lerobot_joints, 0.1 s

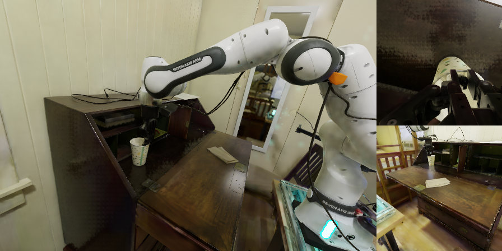R joints 20 38 -17 -82 12 120 -11, 717 84 117, 0 -1 -100, -22 98 0, 18. Camera 353 600 427, 32 -89 -32, -91 -38 16
{"j1.pos": 20.0, "j2.pos": 38.2, "j3.pos": -17.4, "j4.pos": -82.2, "j5.pos": 11.7, "j6.pos": 119.7, "j7.pos": -11.2, "grip.pos": 20}

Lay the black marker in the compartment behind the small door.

{"j1.pos": 19.9, "j2.pos": 38.2, "j3.pos": -17.4, "j4.pos": -82.0, "j5.pos": 11.7, "j6.pos": 119.5, "j7.pos": -11.3, "grip.pos": 1}
